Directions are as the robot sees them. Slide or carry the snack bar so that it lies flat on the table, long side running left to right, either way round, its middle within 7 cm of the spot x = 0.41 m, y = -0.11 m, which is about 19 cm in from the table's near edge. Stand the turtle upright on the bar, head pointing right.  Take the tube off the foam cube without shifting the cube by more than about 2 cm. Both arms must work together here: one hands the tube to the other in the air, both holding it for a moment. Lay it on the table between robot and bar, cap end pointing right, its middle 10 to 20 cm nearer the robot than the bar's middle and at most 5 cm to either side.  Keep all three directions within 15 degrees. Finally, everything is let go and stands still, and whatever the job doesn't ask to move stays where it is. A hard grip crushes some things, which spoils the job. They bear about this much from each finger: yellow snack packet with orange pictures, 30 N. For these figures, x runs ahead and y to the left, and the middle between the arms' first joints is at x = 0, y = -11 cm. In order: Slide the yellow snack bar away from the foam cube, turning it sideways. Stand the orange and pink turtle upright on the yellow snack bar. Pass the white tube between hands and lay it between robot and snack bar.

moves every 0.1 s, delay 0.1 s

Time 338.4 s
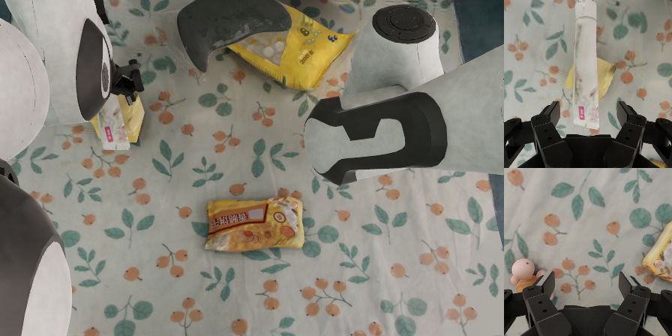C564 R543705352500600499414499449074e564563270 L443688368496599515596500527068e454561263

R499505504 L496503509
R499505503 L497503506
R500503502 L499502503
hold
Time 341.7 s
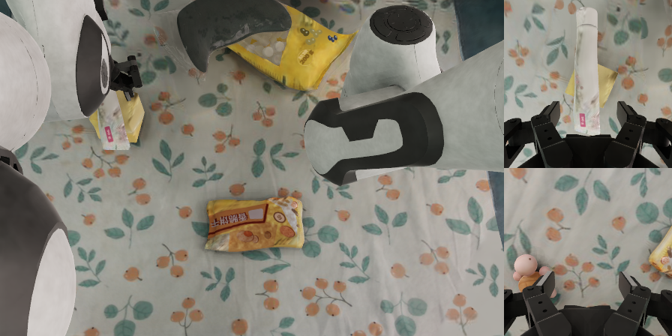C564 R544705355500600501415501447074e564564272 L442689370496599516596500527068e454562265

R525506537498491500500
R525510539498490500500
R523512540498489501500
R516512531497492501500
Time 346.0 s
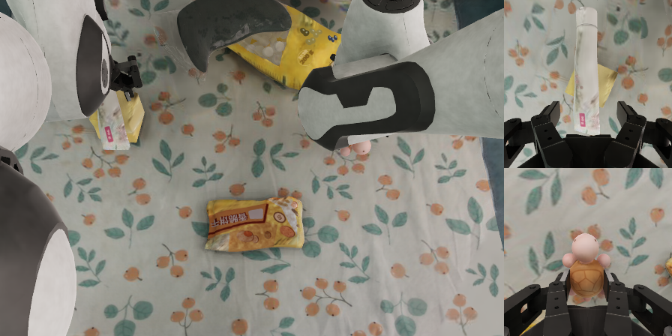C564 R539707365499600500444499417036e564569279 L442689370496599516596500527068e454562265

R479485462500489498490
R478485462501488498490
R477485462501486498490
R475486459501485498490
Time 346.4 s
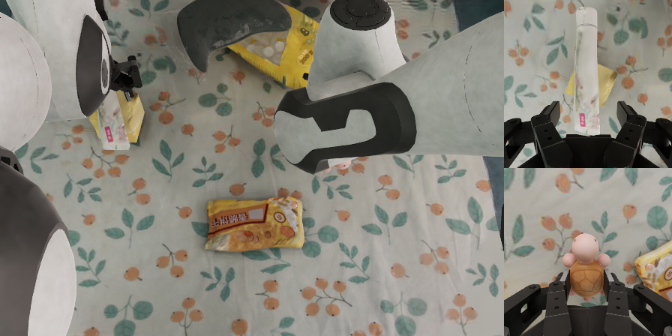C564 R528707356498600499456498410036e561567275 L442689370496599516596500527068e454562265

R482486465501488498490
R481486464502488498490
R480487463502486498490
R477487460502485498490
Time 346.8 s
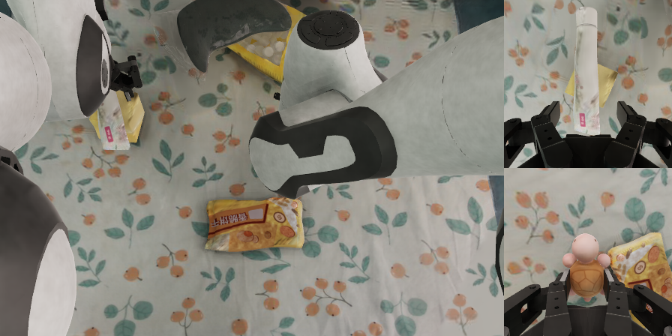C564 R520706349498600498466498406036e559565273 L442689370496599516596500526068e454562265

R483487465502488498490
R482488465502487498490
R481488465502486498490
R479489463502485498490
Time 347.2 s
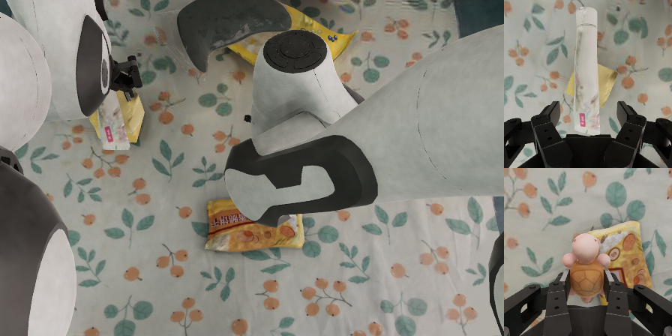C564 R509705340498600498481498402036e556564270 L442689370496599516596500526068e454562265

R485489468502488498490
R490496472502489497490
R496502477502491497490
R500506480502491497490
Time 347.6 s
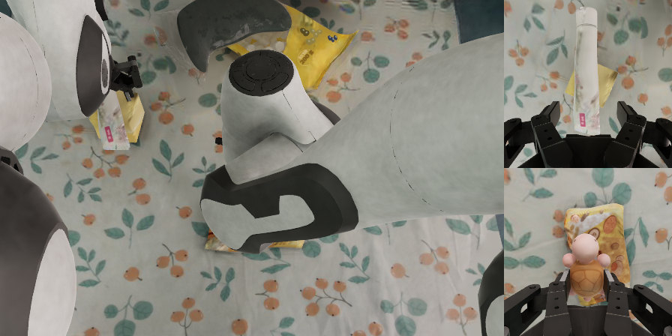C564 R501706333498600499492498400036e554563268 L442689370496599516596500526068e454562265

R500507482501493498490
R501507485501494499490
R503508489501496499490
R506508492501498499490
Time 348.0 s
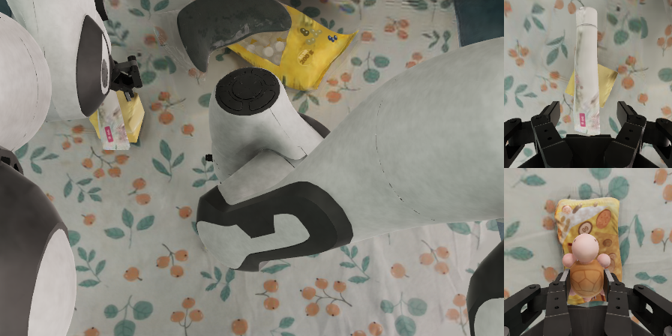C564 R499708330498600499498499400036e553564269 L442689370496599516596500526068e454562265

R507508493
R508508494
R508508495
R508506495
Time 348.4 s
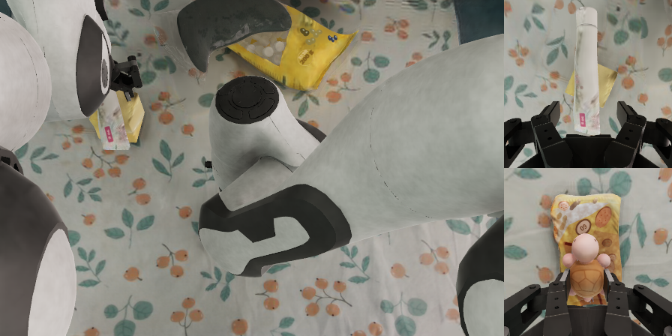C564 R499711330498600499500499400036e552565271 L442689370496599516596500526068e454562265

R507503495
R507500495
R507499495
R507499495
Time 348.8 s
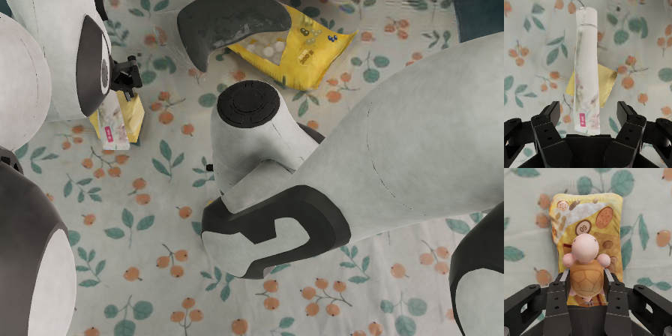C564 R499712330498600499500499400036e552566272 L442689370496599516596500526068e454562265

R507499495
R507498495
R507498496
R506498496
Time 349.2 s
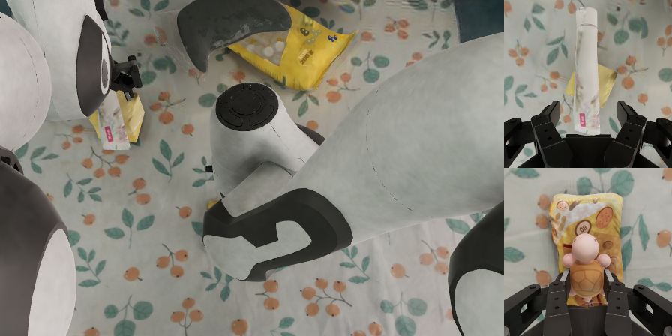C564 R499713329499600499500499400036e552566272 L442689370496599516596500526068e454562265

R506497496
R505498497
R503498498
R501498499
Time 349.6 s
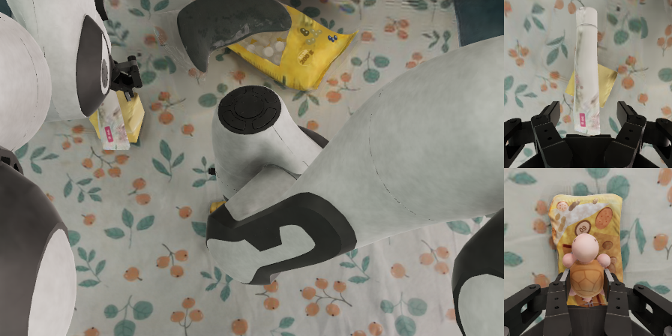C564 R501713328500600500499500400036e552565271 L442689370496599516596500526068e454562265

R499498500
R498498501
R498499501
R498499501
R498499501
R498499501
R498499501
R498499501
R499499501
R499500502
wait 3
R499500501500500500532 L497505506
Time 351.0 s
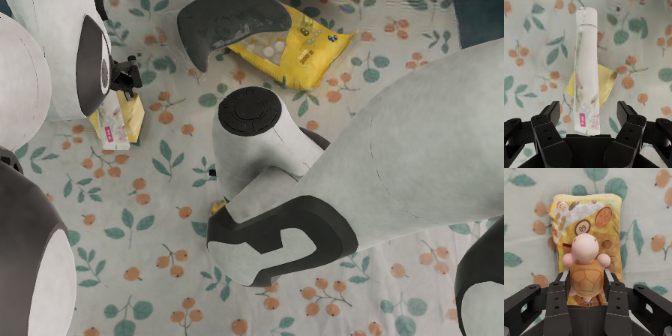C564 R501712328500600500499500400036e552565270 L442689370496599516596500526068e454562265

R499500501500500500532 L494509511
R500500501500500500531 L493519512
R500500500500500500522 L494528511
R500488500500500500513 L497532508
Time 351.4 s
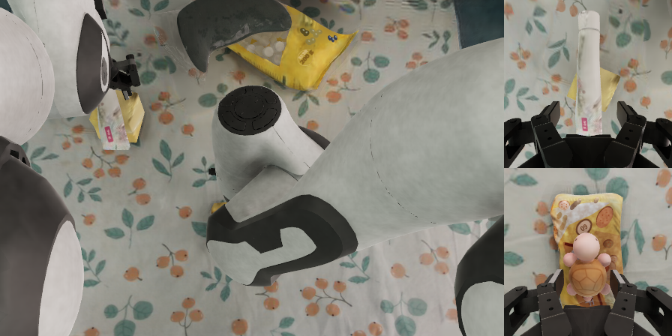C564 R500712329499600500499500400064e552564270 L440691372495599515596501526068e455564267

R500477500 L500532508
R501463498499495504500 L501526508503500499500
R503452496498490508500 L501520509504500499500
R507459495498490507500 L501513508504499499500
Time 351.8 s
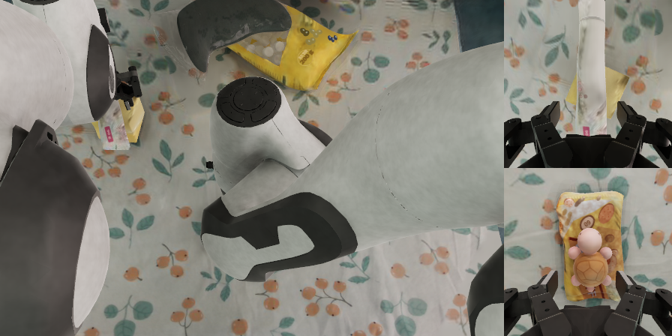C564 R498705330495600500502500400067e554562266 L440699372494599513596502526068e457567272

R518460491499487509500 L501508508504499499500
R525462486498483512500 L500505507503499498500
R523473484498486510500 L501504507503499498500
R530472483498484511500 L501504507503500498488
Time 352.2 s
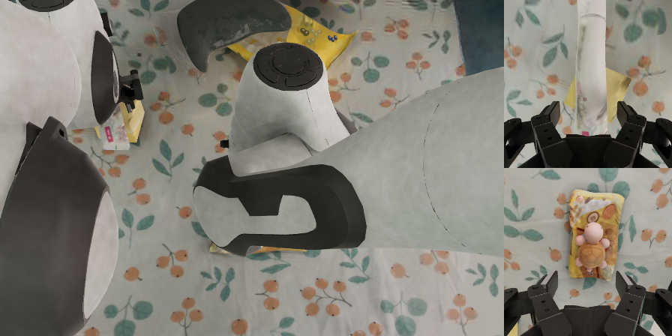C564 R501693330484599498513500401067e558557256 L440700372494599514596502527068e457568273

R533472481497482512500 L501505506503500498488
R527478483498485510500 L500505505503500499491
R528477484498485510500 L500504503502500500487
R526479483498485511500 L500502502501500500487
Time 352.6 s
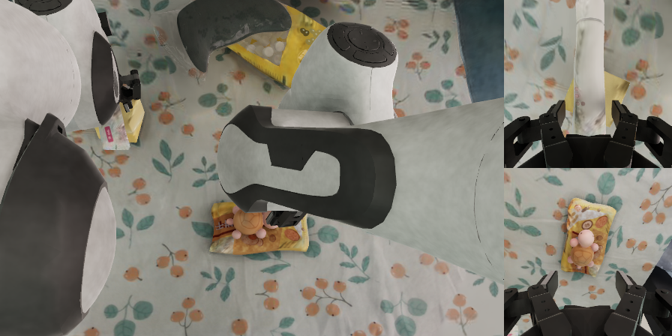C564 R509686327474596492527499404067e559553247 L440701373495599516596500527052e457568274

R525480483497485511500 L501500501501500500490
R520485487498489508500
R518487489498491507500 L500499500500500500487
R514489489498492507500 L500499499500500500488
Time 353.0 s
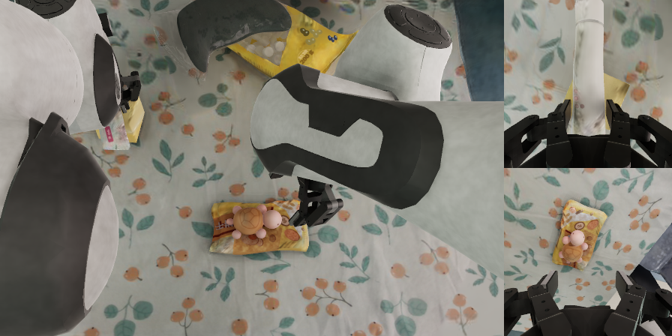C564 R514680325468594486537499407067e559552241 L440701374495598517596500527041e457569274

R513490489498492507500 L500499499500500500489
R512490491498493507500
R510491492498493507500
R509491493498494507500
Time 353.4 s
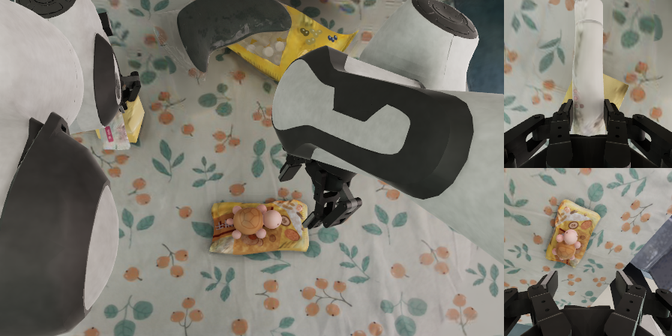C564 R517678323466592482542498409067e560552239 L441701374495598517596500527034e457569274

R507491494499494507500
R507490495499495507500
R505491497499496506500
R503493498500497505500 L499499498499500500483
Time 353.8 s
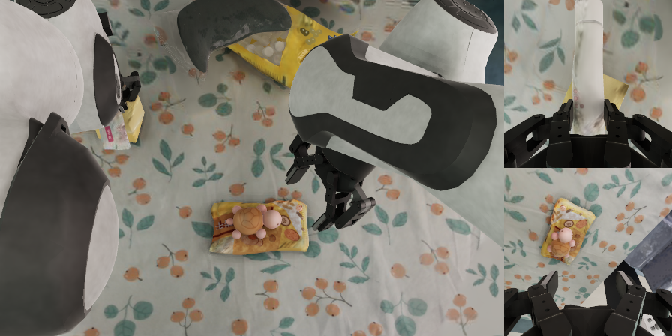C564 R520677321463591479546498411067e560551238 L441701374495598517596500527034e457569274

R501495498500497505500 L499499498
R499496498500498504500 L499499498
R499496498500498504500 L499499498
R499496499500498504500 L499499498
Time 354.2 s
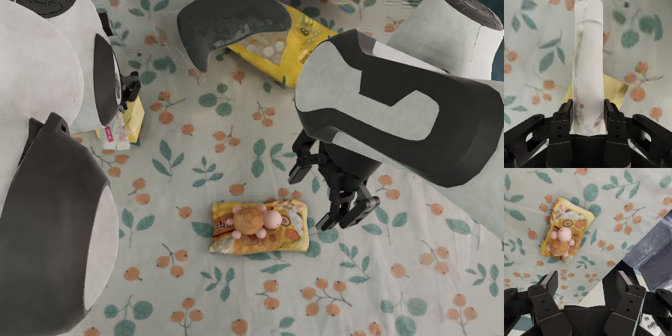C564 R521676321463590478547498412067e560551238 L440701374495598517596500527034e457569274

R500497499500499503500 L499499498
R501498500 L500499498
hold
hold
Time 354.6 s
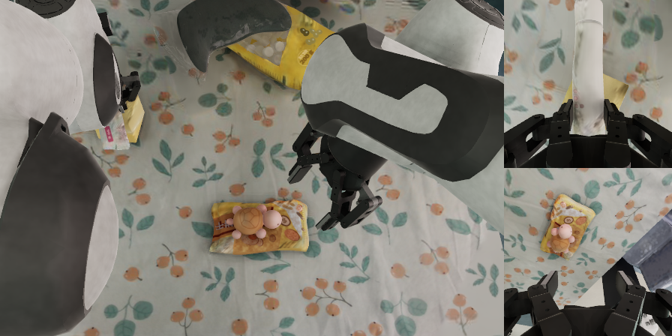C564 R521675321460589478548500412067e560551237 L440701374495598517596500527034e457569274

hold
hold
hold
hold
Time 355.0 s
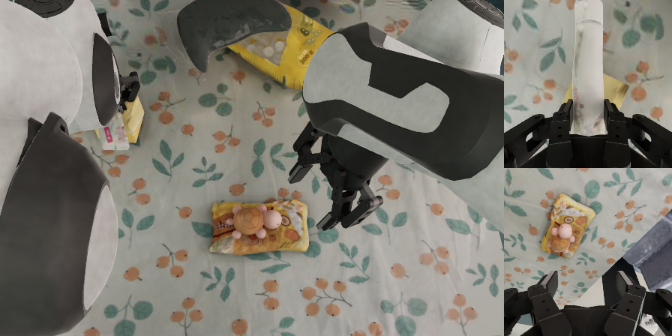C564 R521675321460589478548500412067e560551237 L440701374495599516596500527034e457569274

hold
hold
hold
L501488500
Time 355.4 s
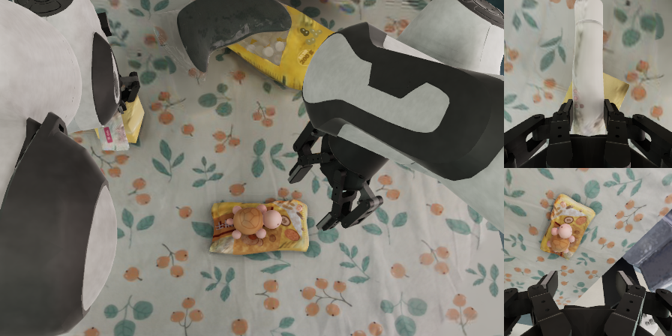C564 R521675321460589478548500412067e560551237 L440701373495599516596500527034e457568274

L501476500501502500490
L510464491501509500490
L520456482501517499490
L529465471501521499490
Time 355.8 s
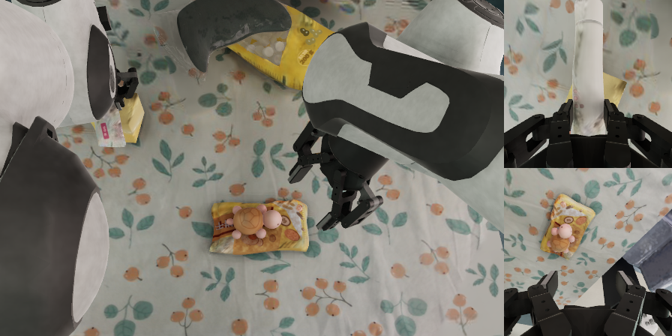C564 R521675321460589478548500412067e560551237 L441695373495599516598502519034e455565270

L535477462501522498490
L533489461501519498490
L534496460501519499490
L534498463502520499490
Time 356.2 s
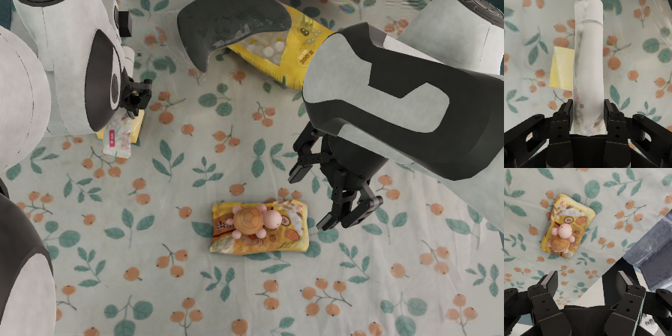C564 R521675321460589478548500412067e560551237 L451690362500599514600501498034e453559260

L532497468504519499490
L533496469505519499490
L533495469505520499490
L531494471505519498490
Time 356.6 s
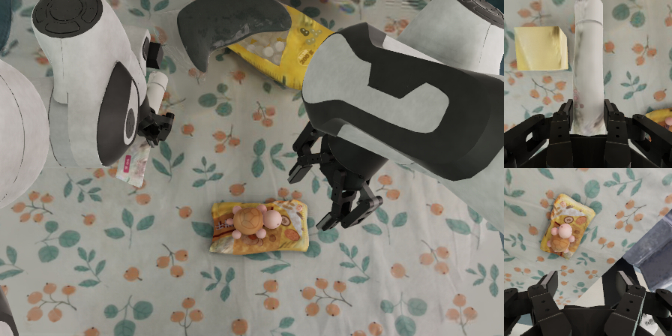C564 R521675321460589478548500412067e560551237 L460690351502599512598500479034e451556254

L532494470505519498490
L533494469505519498490
L531494471505518498490
L533494470505519498490
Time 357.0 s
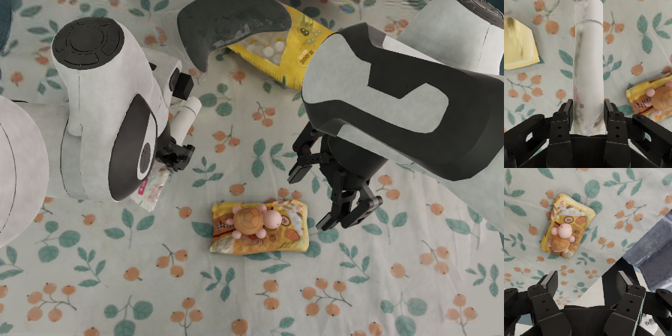C564 R520675321460589478548500412067e560551237 L469690341506599511592499460034e449554248

L533494470505520498490
L531494472505518498490
L532495471505519498490
L533495471505519498490
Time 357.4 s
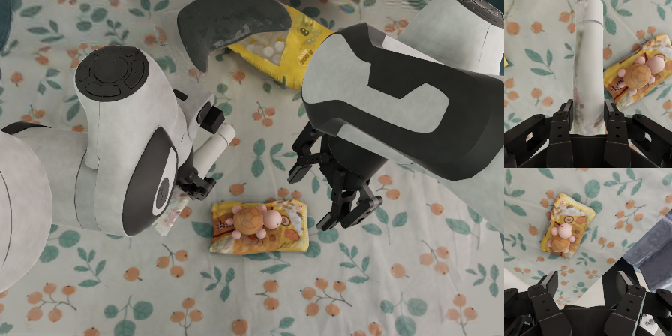C564 R520675321460589478548500412067e560551237 L479690331509599509582498443034e448552243

L532495473505518498490
L533495472505518498490
L532495473505518498490
L531495474505517497490
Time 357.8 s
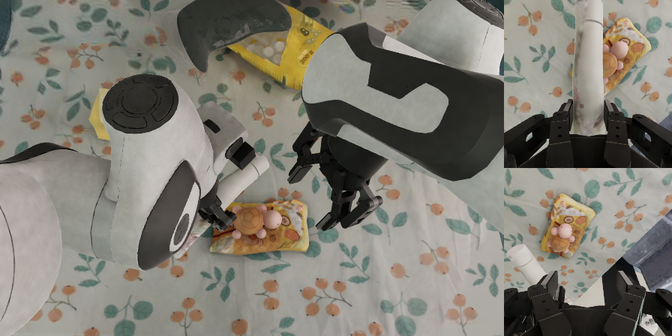C564 R520675321460589478548500412067e560551237 L487690322510599507571498430034e447552239

L523495483505512497490
L520495487505510497490
L517495490505509497490
L517495490505508497490
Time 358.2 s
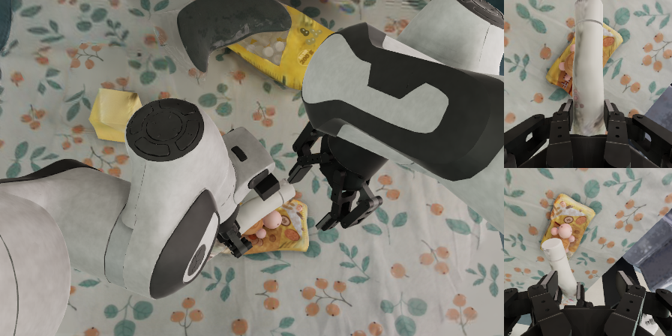C564 R520675321460589478548500412067e560551237 L493690315512599506559498419034e446551236

L517495491504507497490
L515496493504506497490
L514496495504504497490
L513496496504504497490
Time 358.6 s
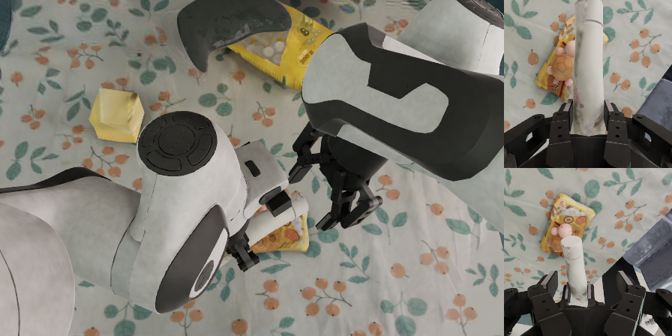C564 R520675321460589478548500412067e560551237 L496690311512599506553498415034e446551234

L512496497504503496490
L512496497504503496490
L511496498504503496490
L510496500504501497490
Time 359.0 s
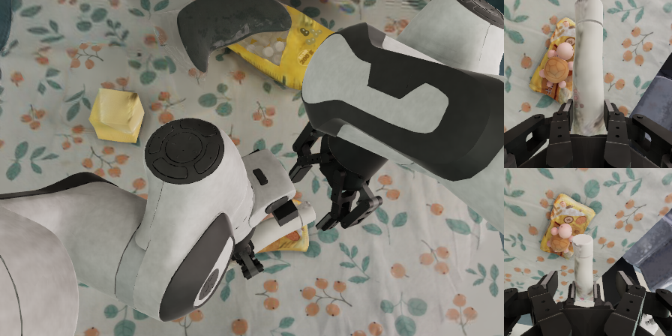C564 R520675321460589478548500412067e560551237 L498690309512599505549498413034e446551234

L508496502504500497490
L507496503504499497490
L506496504504499497490
L506496504504499497490
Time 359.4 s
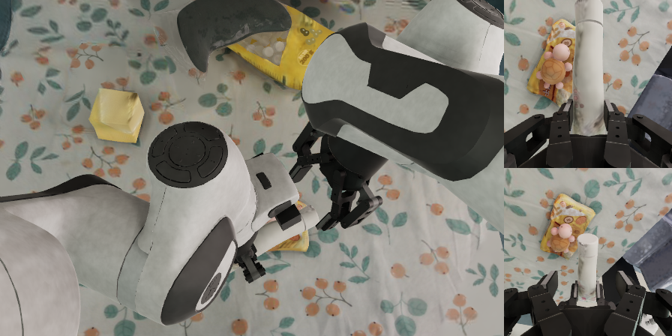C564 R520675321460589478548500412067e560551237 L499690309513599506548499412034e446551233

L505497503503499497490
L503498501
hold
hold
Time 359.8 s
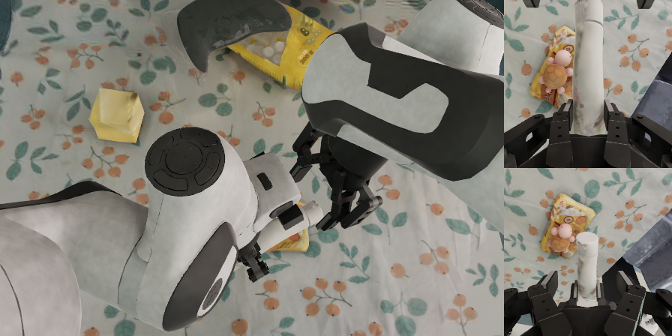C564 R520675321460589478548500412067e560551237 L500689309515599508549500413034e446551233

hold
hold
hold
R498508498
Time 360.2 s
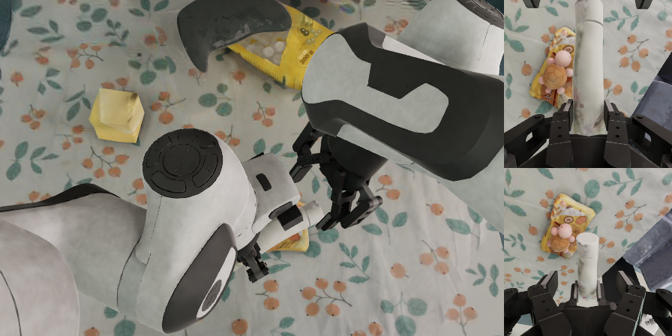C564 R520675321460589478548500412067e560551237 L501689309515598509549500413034e445551233

R496515496
R493523495
R491526494
R491525495
R491522497
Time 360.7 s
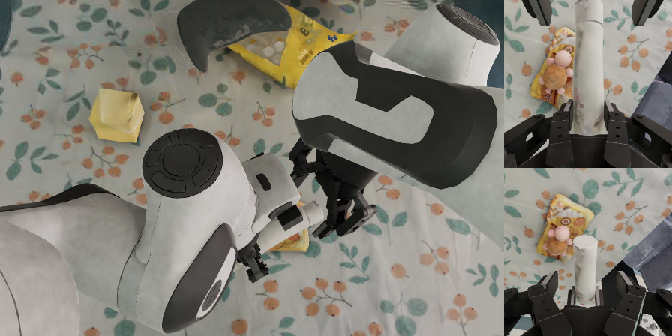C564 R519680319462590478549499413067e560552239 L501689309515598509549500413034e445551233

R492518499
R493516500
R493514500501500501500
R493513499
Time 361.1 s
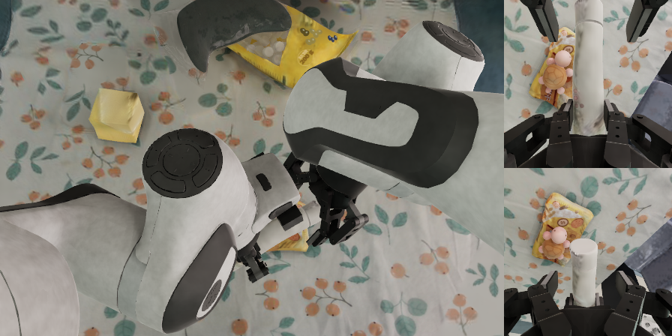C564 R518684318462590478548499413067e561552242 L500689309515598509549500413034e445551233

R493512499
R494510499
R495508500
R496507500
